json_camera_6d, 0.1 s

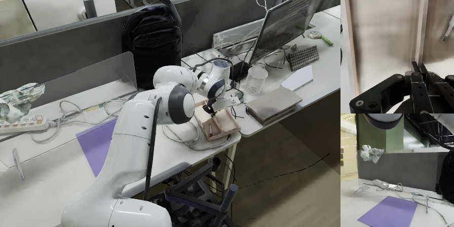R 234 7 1265, 4 66 75, -94 27 -19, 5. Camera 981, 0 -67 -75
{"arm": {"position": [0.234, 0.007, 1.265], "rotation": [0.329, 0.704, -0.630, -0.944, 0.271, -0.190], "gripper": 0.005}}

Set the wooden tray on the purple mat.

{"arm": {"position": [0.237, -0.008, 1.245], "rotation": [0.329, 0.703, -0.631, -0.944, 0.271, -0.190], "gripper": 0.000}}
